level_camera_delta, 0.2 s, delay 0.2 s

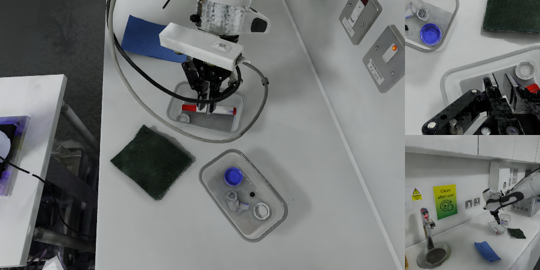R 7 473 313, -13 91 -39, -86 9 50, 16. Camera 555, 0 89 46, 100 0 0

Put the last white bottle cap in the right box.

R461497540493476514501
